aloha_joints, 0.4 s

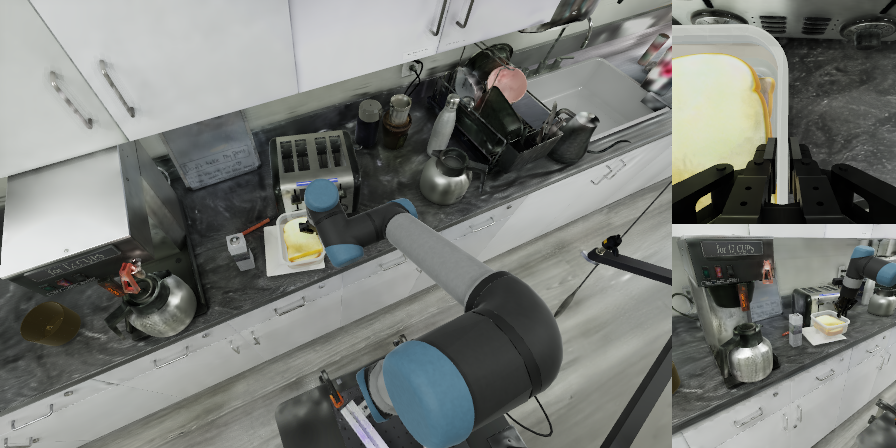R joints -170 -95 127 -135 -94 13, 194 -427 117, -2 -25 -97, -100 7 0, 8. Camera 282 77 989, -13 -50 -85, -97 26 0
[-2.971, -1.661, 2.209, -2.365, -1.632, 0.232, 0.09]

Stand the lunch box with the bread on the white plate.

[-2.903, -1.606, 2.153, -2.365, -1.659, 0.322, 0.00]
